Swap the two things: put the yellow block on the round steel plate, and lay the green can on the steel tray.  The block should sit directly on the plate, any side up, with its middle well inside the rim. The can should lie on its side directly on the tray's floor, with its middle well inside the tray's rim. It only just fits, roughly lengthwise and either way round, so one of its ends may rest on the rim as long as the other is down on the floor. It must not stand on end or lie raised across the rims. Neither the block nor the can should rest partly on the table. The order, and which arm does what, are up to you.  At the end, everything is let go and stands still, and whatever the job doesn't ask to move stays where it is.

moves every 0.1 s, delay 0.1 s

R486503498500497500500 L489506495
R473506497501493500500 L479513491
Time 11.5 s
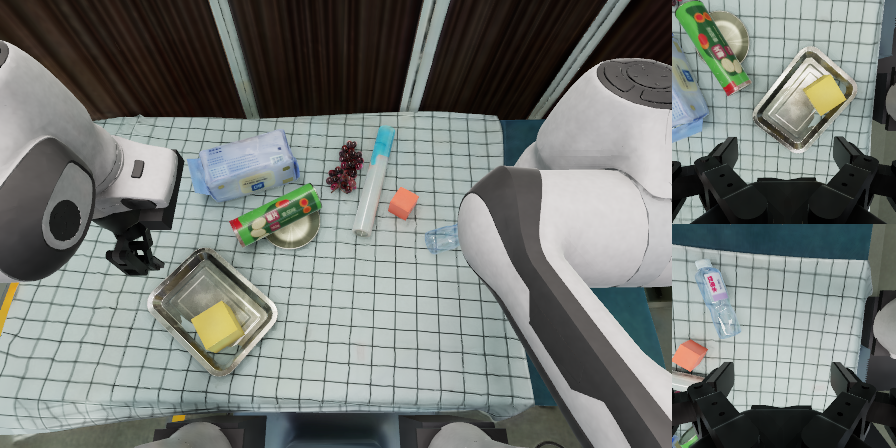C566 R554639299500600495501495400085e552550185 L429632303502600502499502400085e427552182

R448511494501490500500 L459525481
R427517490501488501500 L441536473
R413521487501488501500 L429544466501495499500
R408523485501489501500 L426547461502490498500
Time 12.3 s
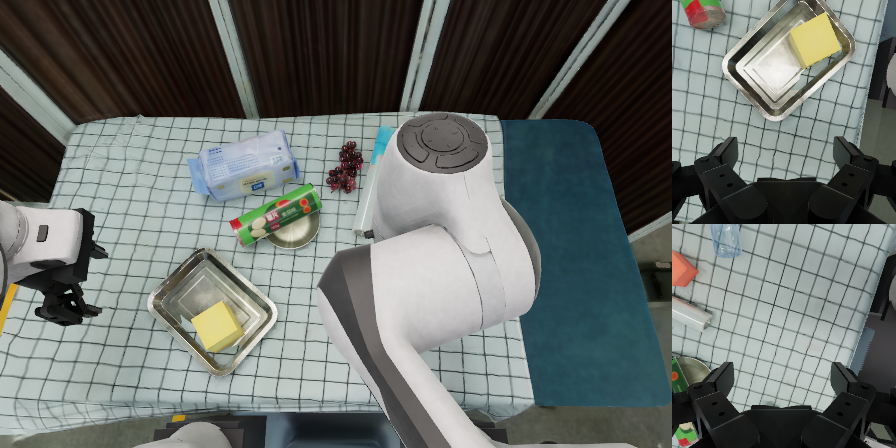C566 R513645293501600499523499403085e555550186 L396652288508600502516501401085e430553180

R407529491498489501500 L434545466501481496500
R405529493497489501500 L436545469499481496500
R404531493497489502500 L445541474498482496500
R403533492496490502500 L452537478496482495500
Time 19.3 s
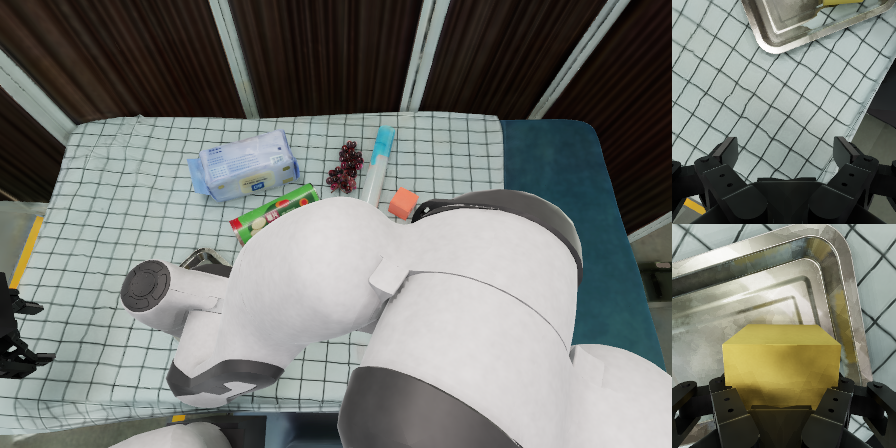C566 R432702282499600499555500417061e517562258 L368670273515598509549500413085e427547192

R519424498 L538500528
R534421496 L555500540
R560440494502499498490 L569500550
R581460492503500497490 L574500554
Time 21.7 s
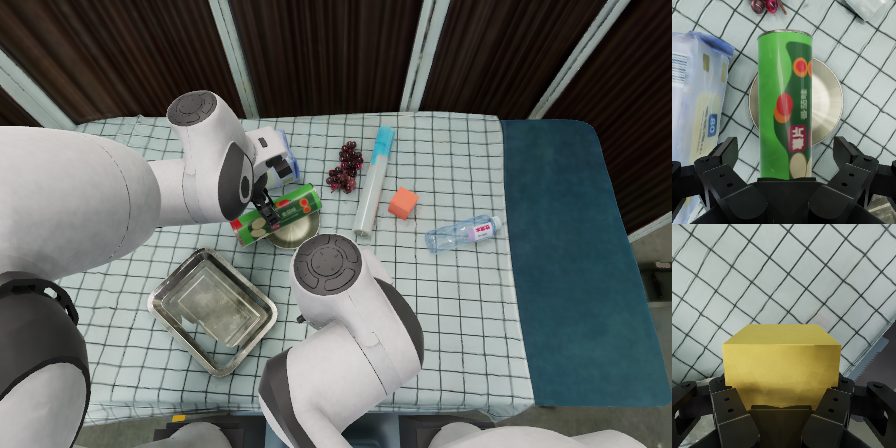C566 R492674280500600500555500417061e550545201 L457683343513599507549500413085e434548249

L508502507
L507503506
L506504505
L504505503
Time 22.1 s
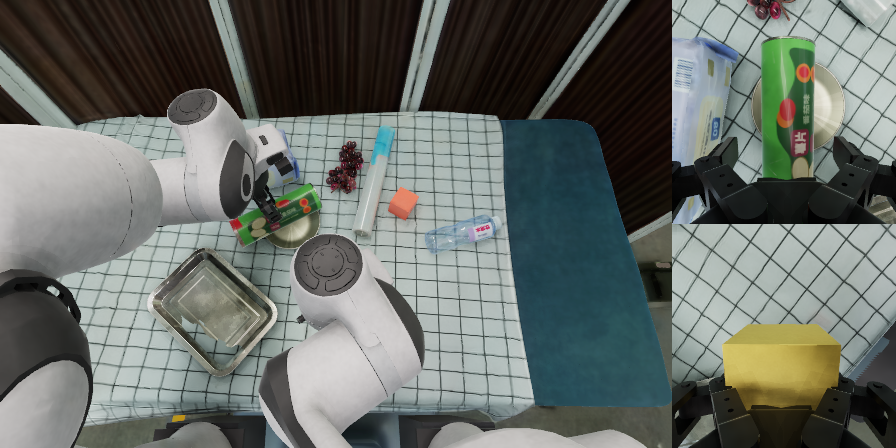C566 R492674280500600501555501417061e550545201 L458682344514599508550500413085e434549249

L503505503
L501505502
L500503502
hold
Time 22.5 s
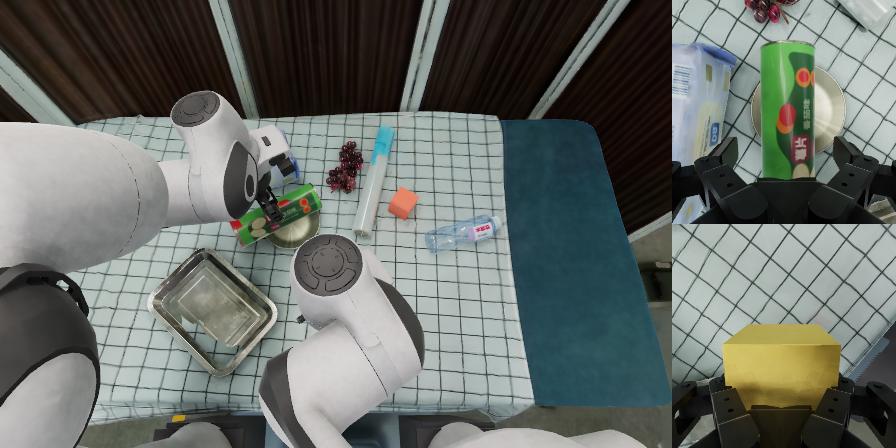C566 R492674280500600501555501417061e550545201 L458684344515599509549500413085e435549251

hold
L499498500
L499498499
L499498499
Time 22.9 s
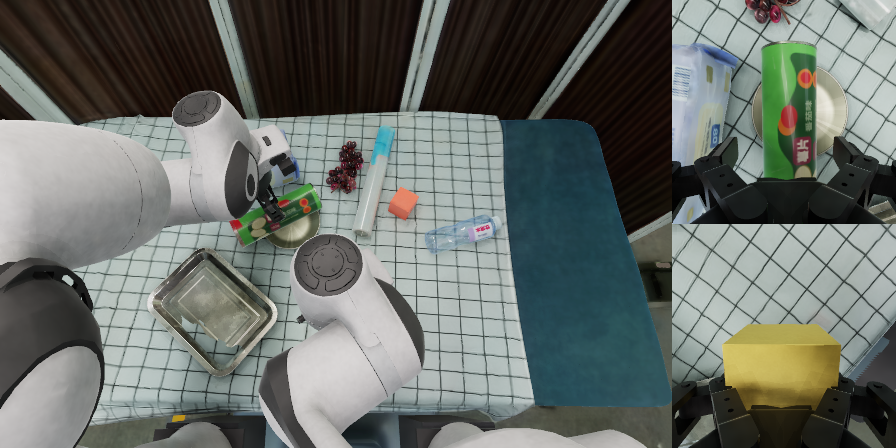C566 R492674280500600501555501417061e550545201 L459684345515599509549500413085e435549251

L499499498
L499499498
L499498498
L499499498
L499499498
L499499498
L499499498
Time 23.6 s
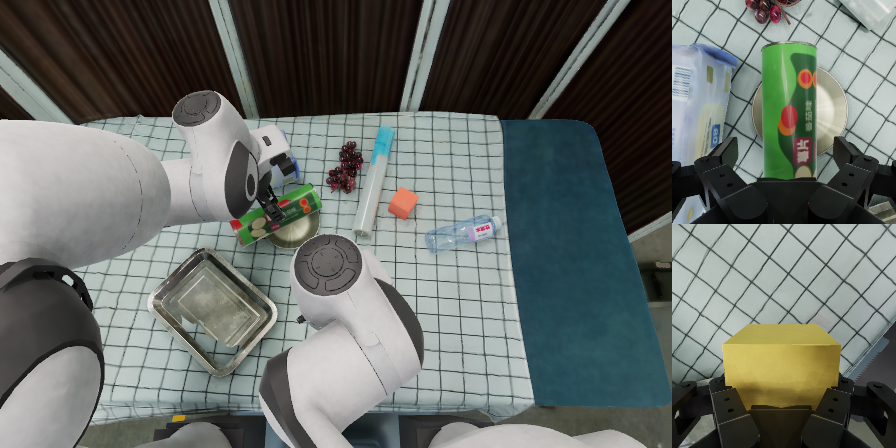C566 R492675280500600500555500417061e549545202 L459684345515599509549500413085e435549251

L499499498
L499499498
L499499498
L499499498
L499499498
L502509498500499499500
L505520497
L505529498
L505535500
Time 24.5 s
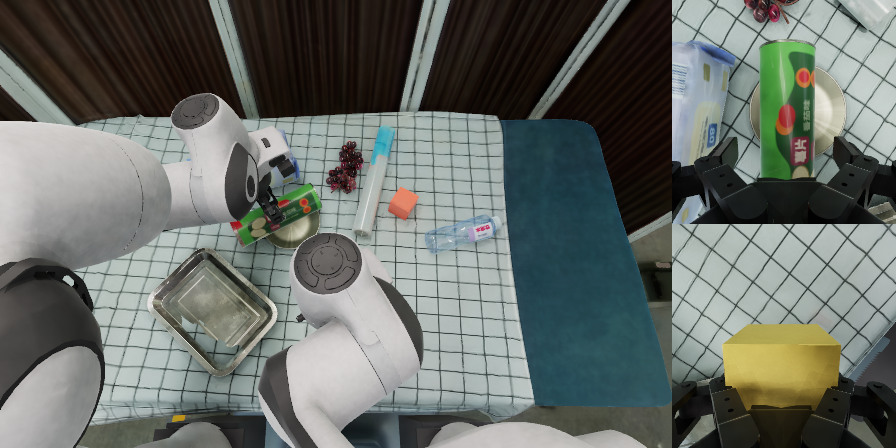C566 R492675280500600500555500417061e549545202 L459685344516598509550500413085e435550252

L504537502
L503533504
L503529506
L503524507
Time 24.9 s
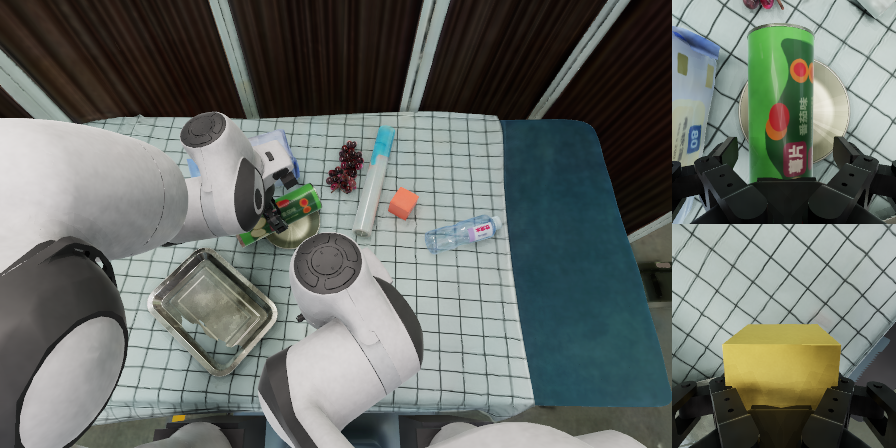C566 R492675280500600500555500417061e549545202 L459693342516598508550500413085e436552256

L503520508
L504518508
L504517509
L504517509
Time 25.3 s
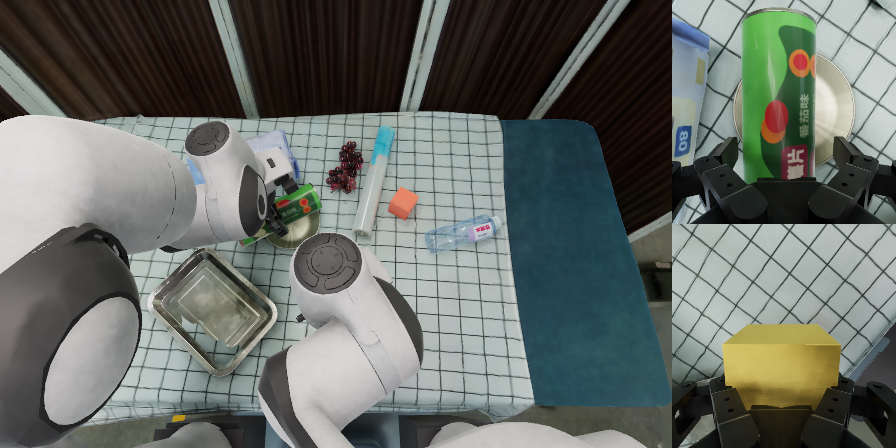C566 R492675280500600500555500417061e549545202 L459697342515598508550500413085e437554259

L504517509
L504515509
L504512510
L505510510
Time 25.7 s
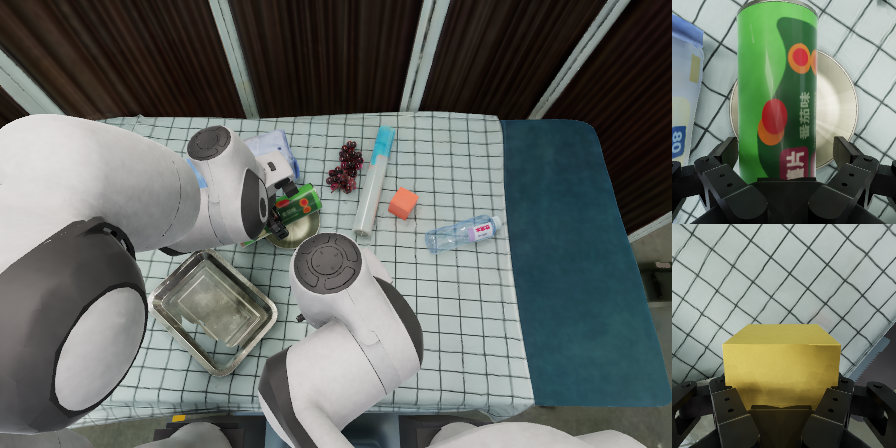C566 R492675280500600500555500417061e549545202 L459699342515598508550500413085e437554261

L505508510
L505508510
L505508510
L504508509
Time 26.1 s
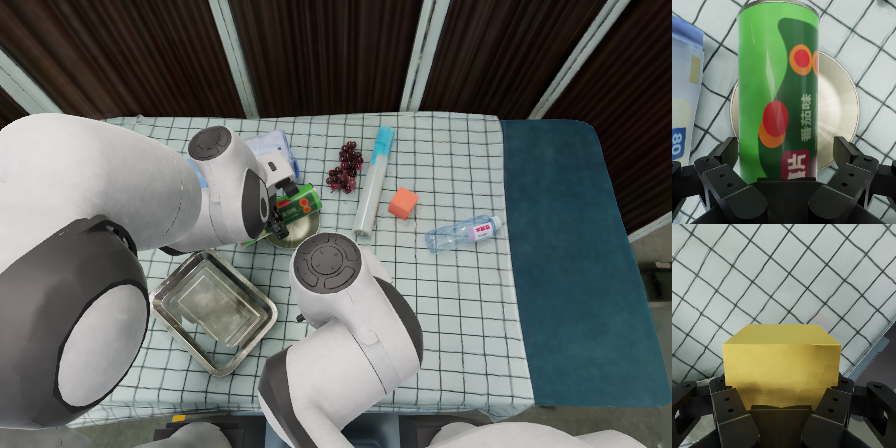C566 R492675280500600500555500417061e549545202 L459700342515598509550500413085e437555262

L503507507
L501505504
L500502501
hold
